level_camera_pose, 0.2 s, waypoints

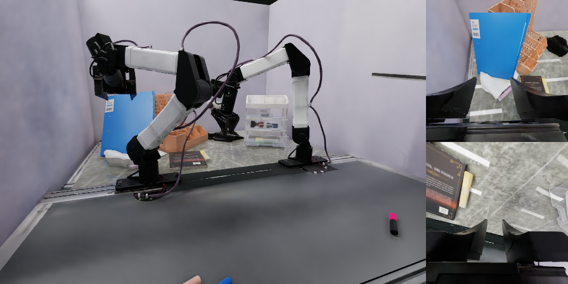R 64 193 962, -19 94 29, 75 -5 66, 39. L -359 26 835, -24 30 92, 97 0 25, 86. Camera 307, 0 24 97, 100 0 0
R516548491481594529575495566039 L410507459476530592597500525086

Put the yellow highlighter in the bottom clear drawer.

R502545482488592536593498536040 L410507459476530592597500525087
